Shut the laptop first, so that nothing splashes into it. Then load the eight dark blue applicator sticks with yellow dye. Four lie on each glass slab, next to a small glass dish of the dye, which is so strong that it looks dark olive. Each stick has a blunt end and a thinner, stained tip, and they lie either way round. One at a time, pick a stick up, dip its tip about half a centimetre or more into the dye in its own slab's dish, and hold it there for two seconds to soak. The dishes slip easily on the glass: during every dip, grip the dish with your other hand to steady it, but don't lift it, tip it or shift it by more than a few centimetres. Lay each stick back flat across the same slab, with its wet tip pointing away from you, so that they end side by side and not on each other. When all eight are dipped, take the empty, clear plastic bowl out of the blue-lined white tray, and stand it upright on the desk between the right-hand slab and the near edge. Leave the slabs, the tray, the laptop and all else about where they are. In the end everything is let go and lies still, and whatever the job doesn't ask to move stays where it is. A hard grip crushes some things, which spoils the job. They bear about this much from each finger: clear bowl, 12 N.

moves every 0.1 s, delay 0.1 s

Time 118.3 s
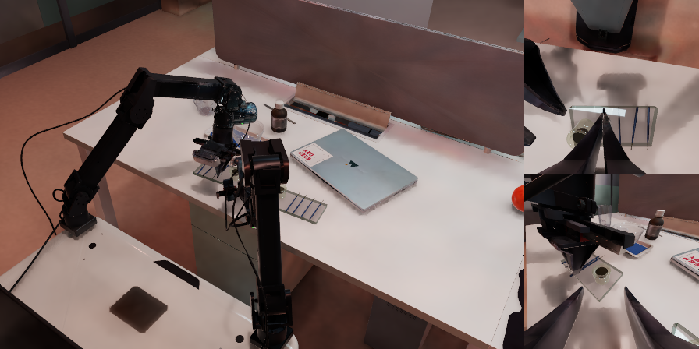C539 R490725523475528593596498526057 L475728529489597478411500546002

L500493500
L500493500
L500493500
L500494500
L500496500
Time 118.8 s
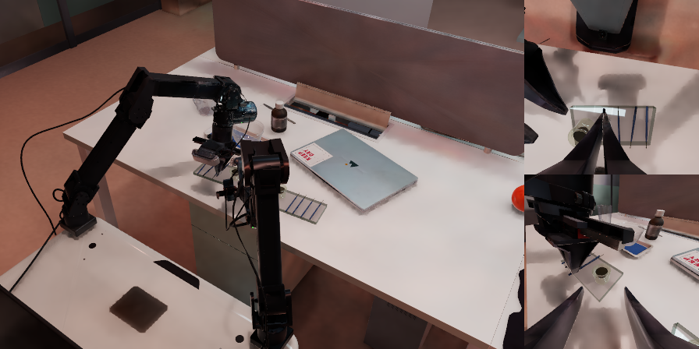C539 R490725523475528593596498526057 L475727529489597478411500546002

L501498501
hold
hold
hold
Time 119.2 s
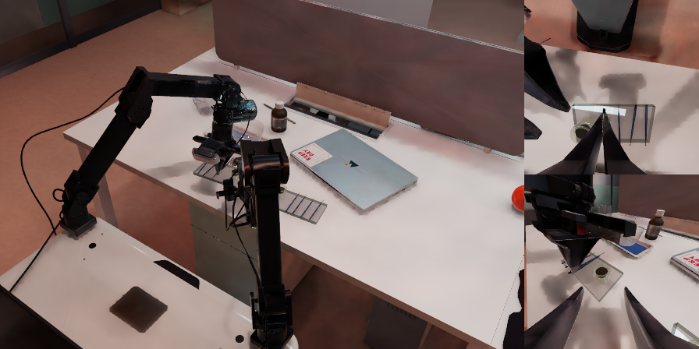C539 R490725523475528593596498526057 L475726529489597478411501546002

hold
L499510502
L499519504500499500498
L500521503
L501520502
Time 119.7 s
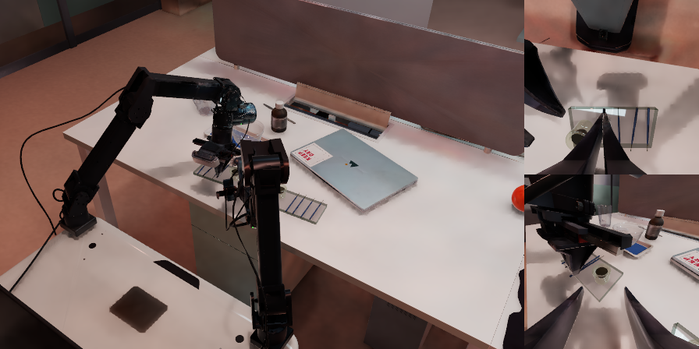C539 R490725523475528593596498526057 L475729529489597478411501545002

L501512501
L501506501
L501503500500500500514
L501503500500500500512
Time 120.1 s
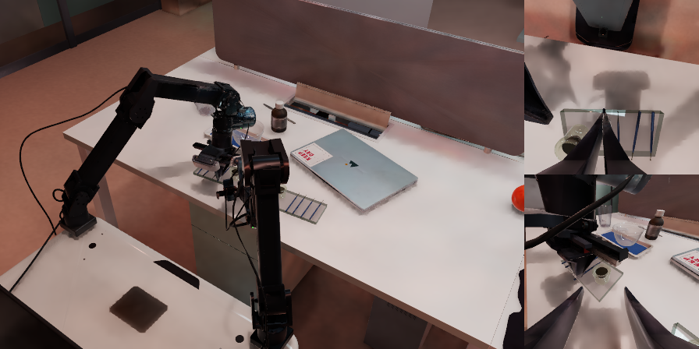C539 R490725523475528593596498526057 L475732530490597478411501545004

L501503500500500500508
L501503500
L500503500
hold
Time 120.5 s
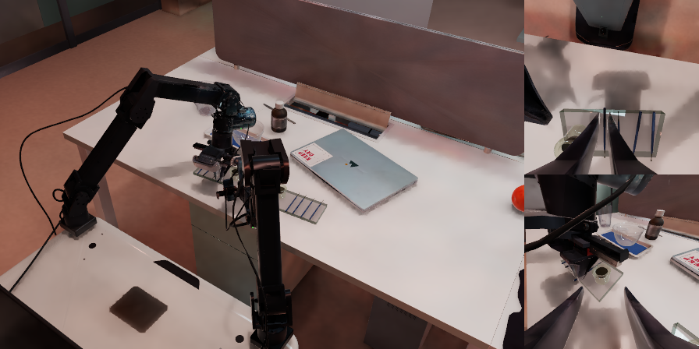C539 R490725523475528593596498526057 L475733530490597478411501545013

L500492500
L500482500
L502483504505500498500
L503489508509500496500
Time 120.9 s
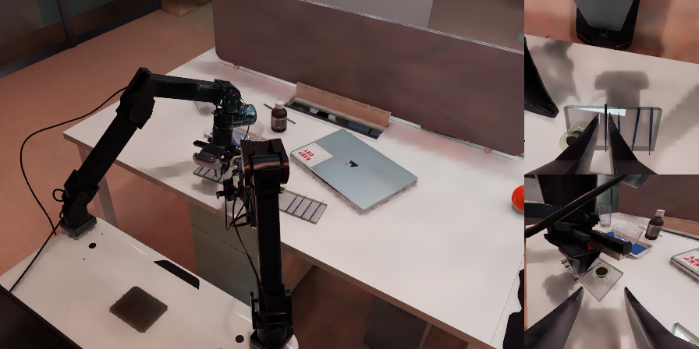C539 R490725523475528593596498526057 L475730530490597479411501545013

L505493511512500495500
L504496510510500496500
L503498509509500496500
L503500509509499496500
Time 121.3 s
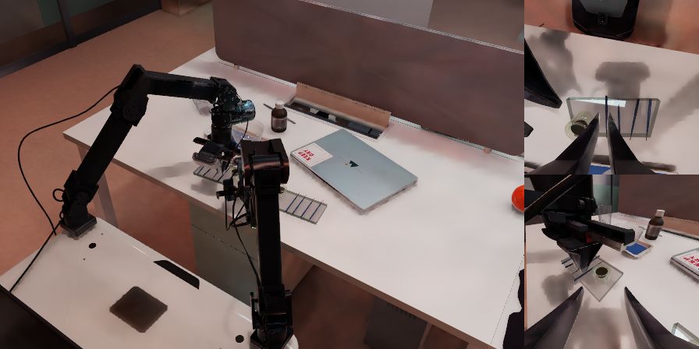C539 R490725523475528593596498526057 L476728532495599489411501546013

L505500510510499495500
L506500511510500495500
L504498509508500497500
L503497506505500498500
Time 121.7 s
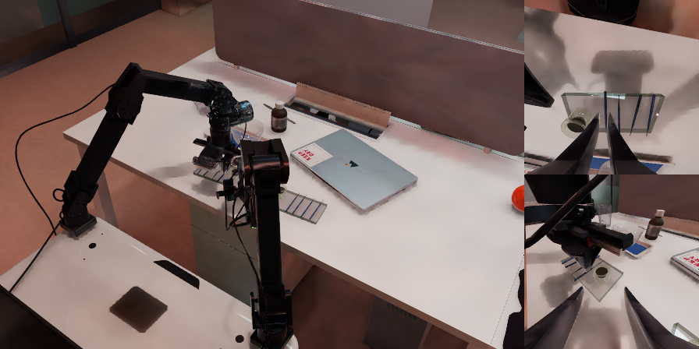C539 R490725523475528593596498526057 L477730535500600498411501546013

L501496503
L500497503
L500496503
L500496503
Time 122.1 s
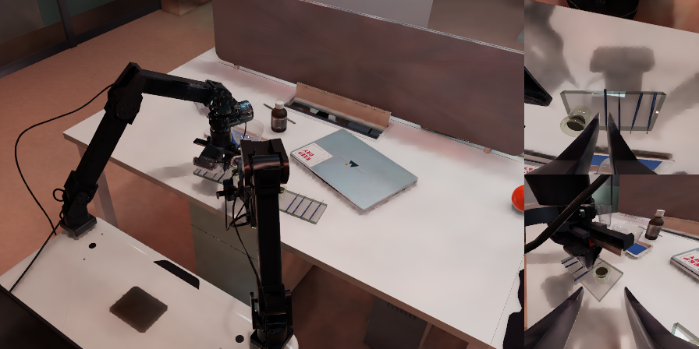C539 R490725523475528593596498526057 L477730535500600500411500546013

L500497502
hold
hold
hold
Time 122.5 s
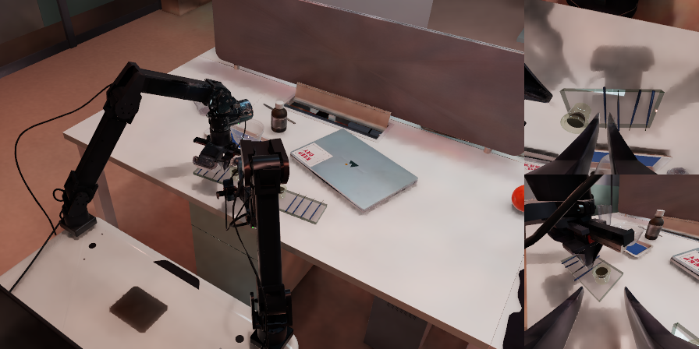C539 R490725523475528593596498526057 L477729536501600501411500546013

L500501499493500504500
L499502498486500507500
L497505495481501509500
L493505493480501511500
L495503493486501507500
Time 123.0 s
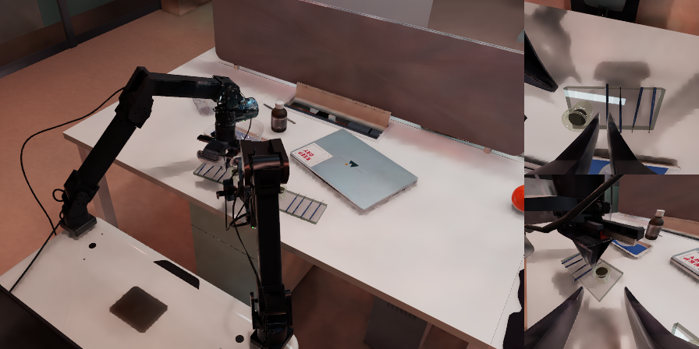C539 R490725523475528593596498526057 L479729537494599487411500545013

L495502492493501504500
L498505494497501501500
L500510496
L500513497
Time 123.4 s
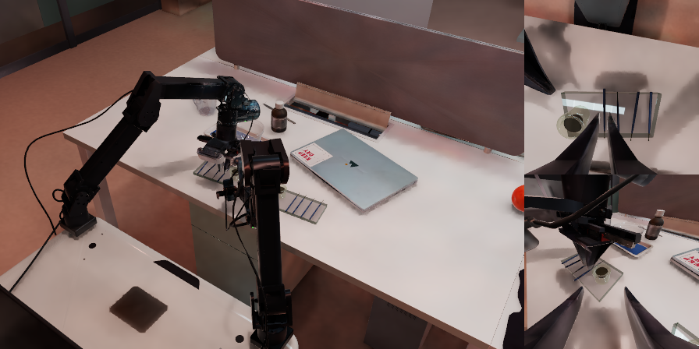C539 R490725523475528593596498526057 L477730536489597480411500545013

L501514498
L501510498
L501506498
L501505498498501500487
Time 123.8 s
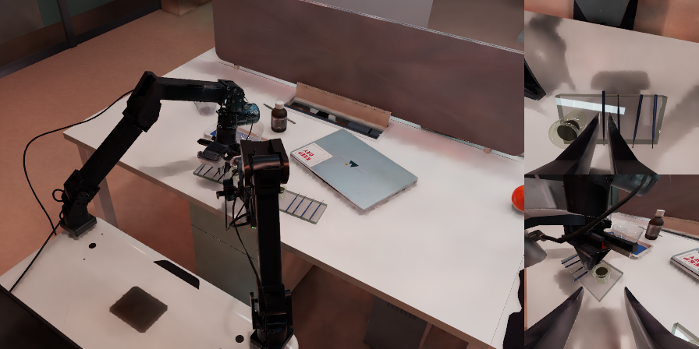C539 R490725523475528593596498526057 L477733536490597480411500545013

L501505498498501500487
L501505498
L500505498
L500505498
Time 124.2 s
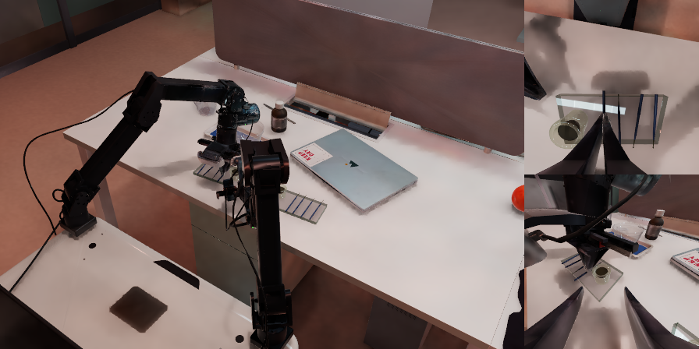C539 R490725523475528593596498526057 L477733536490597479411500546003

L500505498
L500504498
L500504498
L500496498
L500487498
L500480498
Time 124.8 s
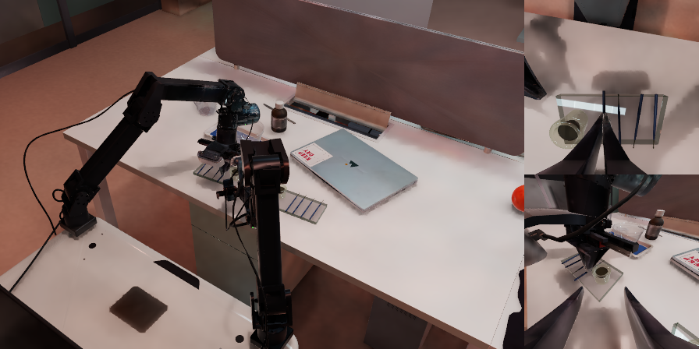C539 R490725523475528593596498526058 L477733536489597479411500546003

L499473498
L498480498
L497489498
L498493498
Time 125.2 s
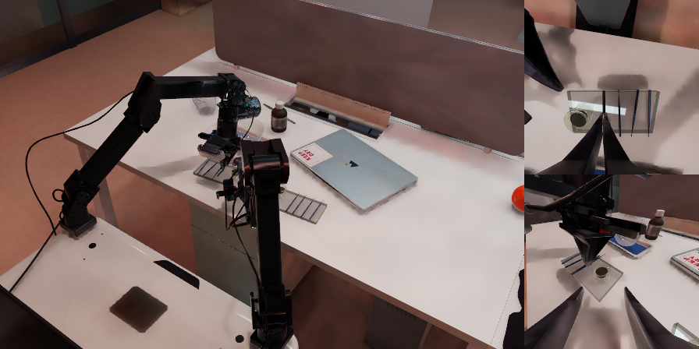C539 R490725523475528593596498526058 L478727535489597478411501546003

L499493499
L499493499
L499494499
L499495499
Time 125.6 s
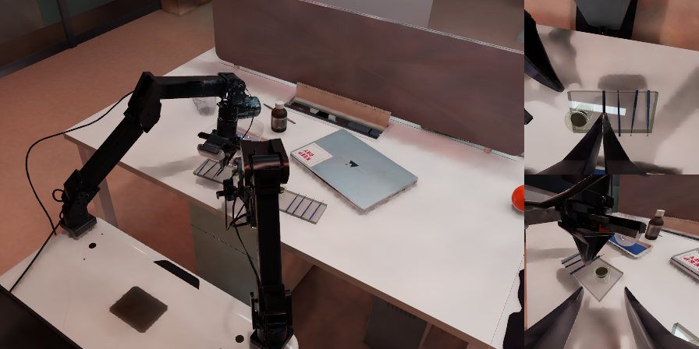C539 R490725523475528593596498526058 L478727535489597478411500546003

L500495500
L500496500
L500498500
hold
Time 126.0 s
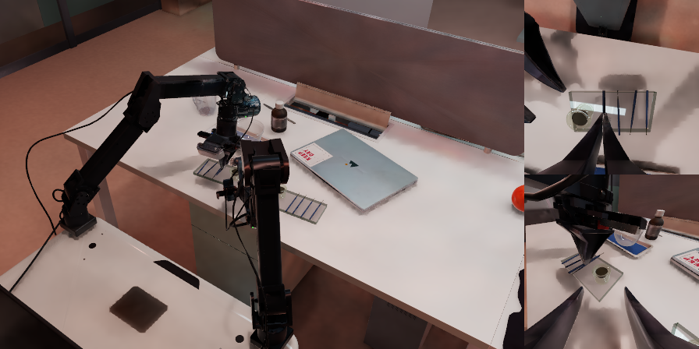C539 R490725523475528593596498526058 L478726535489597478411500546003

hold
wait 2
L501510501
L502519502500498500498
L503521503
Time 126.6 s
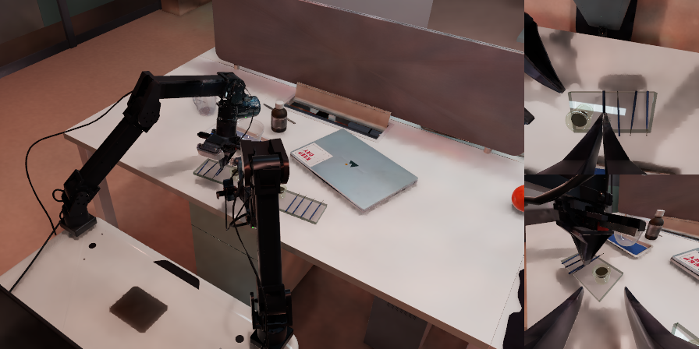C539 R490725523475528593596498526058 L478727535489597478411500546003

L502520502
L501513501
L500507501
L500504501500500500514
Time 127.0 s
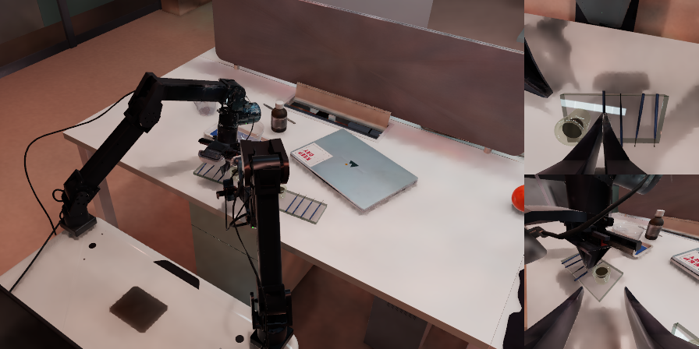C539 R490725523475528593596498526058 L478732535490597478411501545003

L500504501500500500512
L500503501500500500508
L500502501
L499502501
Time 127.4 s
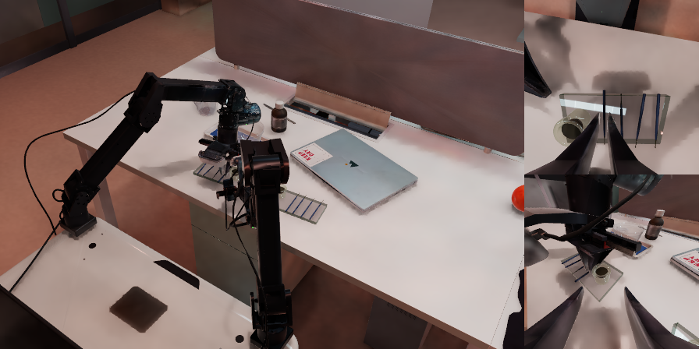C539 R490725523475528593596498526058 L478733535490597478411501545013

L499502501
L500490500
L500478500
L499482500506500497500
L498492499513500494500
L502500502518500491500
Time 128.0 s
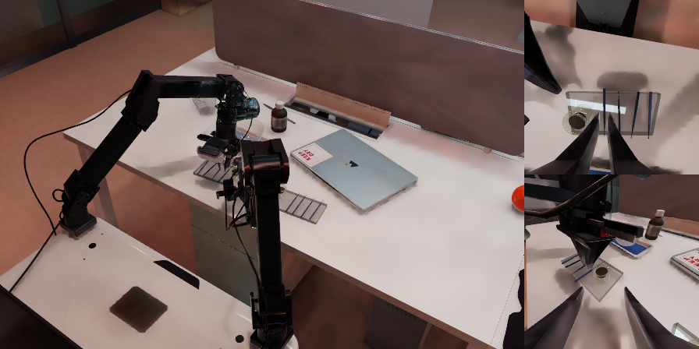C539 R490725523475528593596498526058 L477728535491598482411501545014

L506502505520500490500
L506501507514499493500
L505498507507499496500
L503497504503499498500
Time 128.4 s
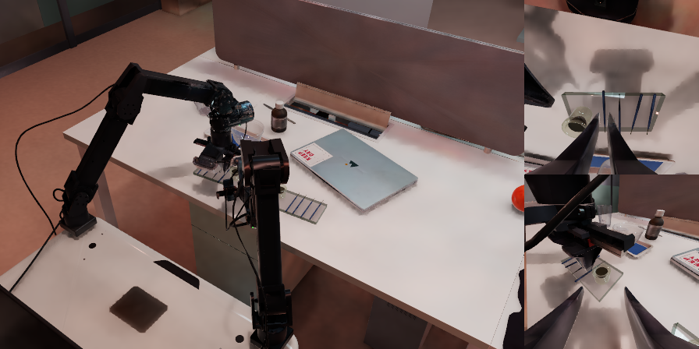C539 R490725523475528593596498526058 L478730535500600499411500546014

L500497503
L500497503
L500497503
L500498502
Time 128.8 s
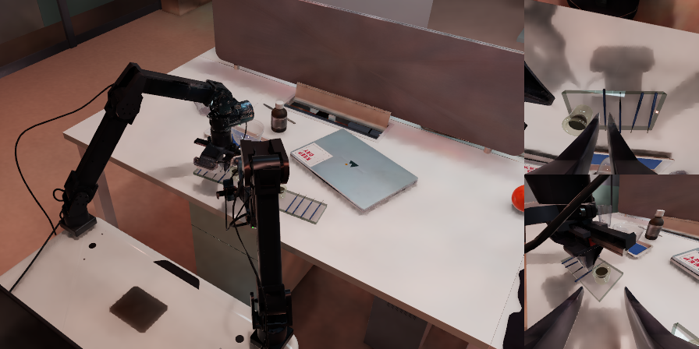C539 R490725523475528593596498526058 L478729535501600500411500545014

hold
hold
hold
L497500493493500504500
L494502485486501507500
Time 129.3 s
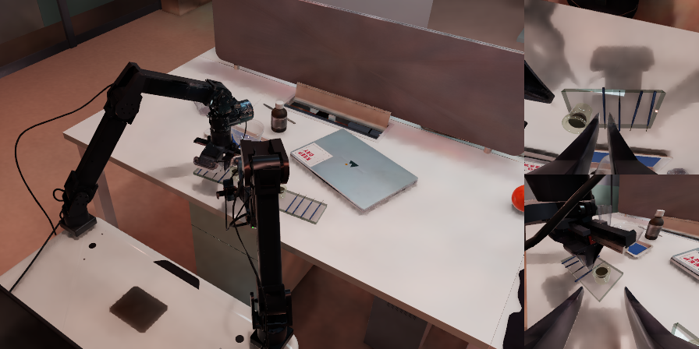C539 R490725523475528593596498526058 L478729535501600501411500545014

L490505478481501509500
L488506478480501510500
L493503485487501506500
L496501491493501503500
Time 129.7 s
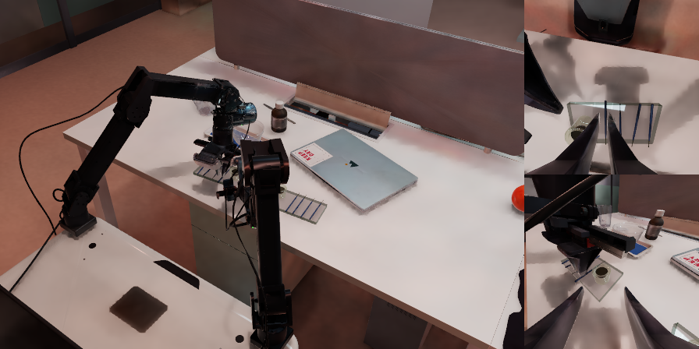C539 R490725523475528593596498526058 L476729530491598482411500545014

L499505496497501501500
L500511496
L500515497
L501515497
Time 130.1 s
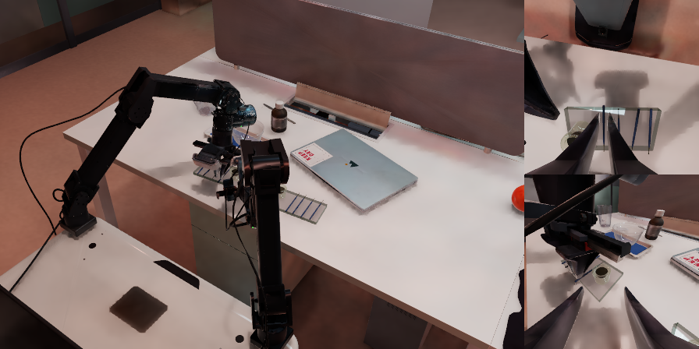C539 R490725523475528593596498526058 L475731530490597480411500545014

L501510497
L500506497
L500505497498500500487
L500505497498500500486
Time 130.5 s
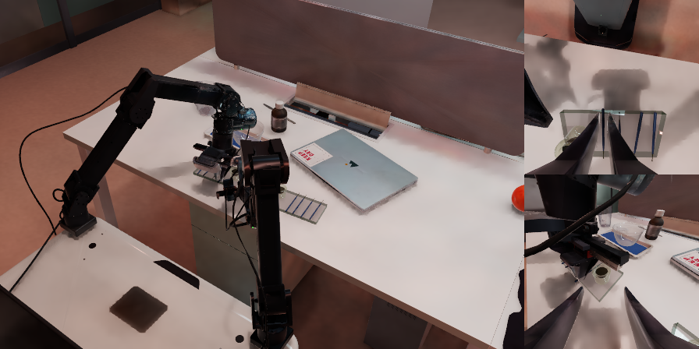C539 R490725523475528593596498526058 L475733530490597479411500545009

L501505497
L501505497
L501505497
L501504497
L501504497
L500504497
L500495497
L500487497
L500479497
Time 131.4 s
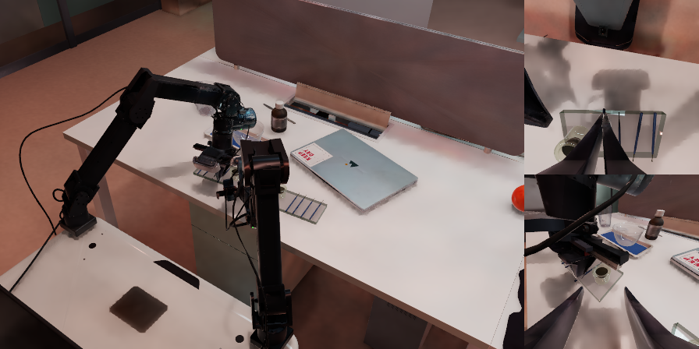C539 R490725523475528593596498526058 L475733529490597479411501545002

L499473499
L498480500
L498487500
L498491500
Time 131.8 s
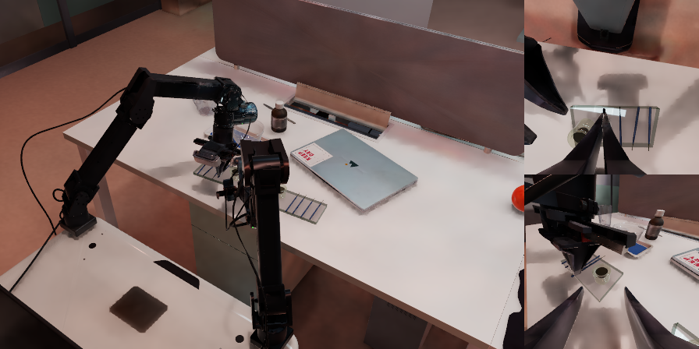C539 R490725523475528593596498526058 L475728529490597477411501545002

L499492500
L499493500
L498492500
L499493501
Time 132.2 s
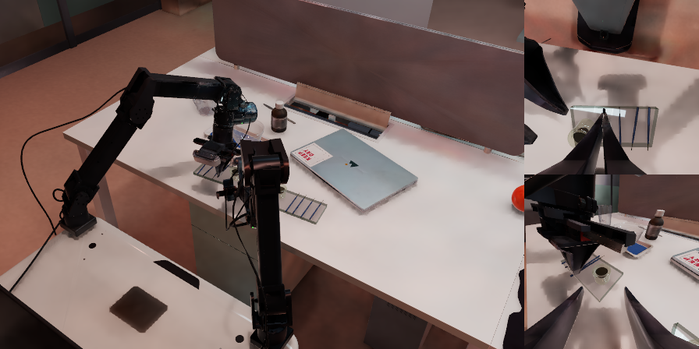C539 R490725523475528593596498526058 L475727529489597477411501545002

L500496501
hold
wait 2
L499509502
L499518504
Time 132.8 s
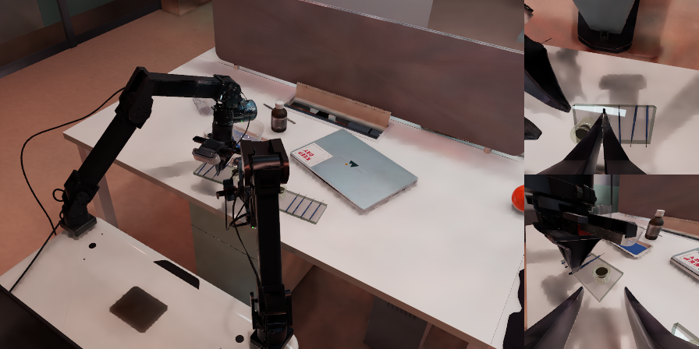C539 R490725523475528593596498526058 L475726529490597477411501545002

L500521504
L501520503
L500514502
L500508501
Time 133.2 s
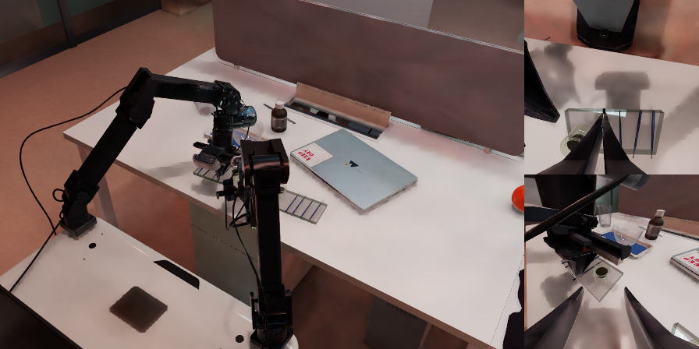C539 R490725523475528593596498526058 L475731529490597478411501545002

L500504501501500501514
L499504501500500501513
L499504501500500501508
L499504500
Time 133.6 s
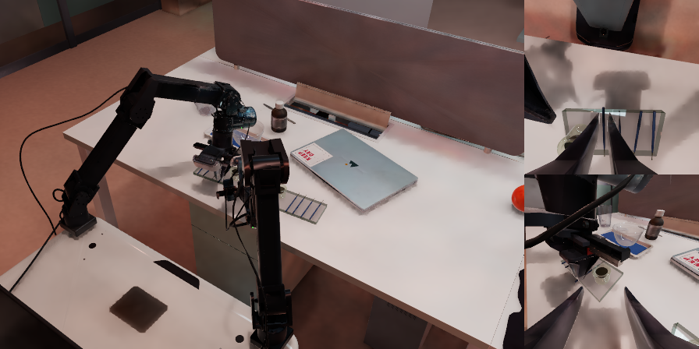C539 R490725523475528593596498526058 L475732530490597478411501545014

L500503500
L500502501
L500492501
L500482500
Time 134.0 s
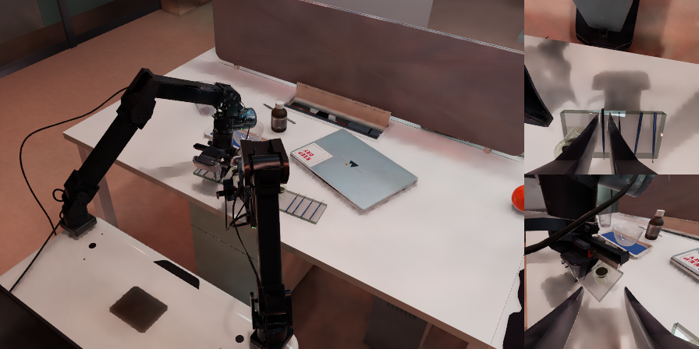C539 R490725523475528593596498526058 L475733530490597478411501545014

L501484505506499497500
L503489508510499495500
L507493511511500494500
L506496507508500496500
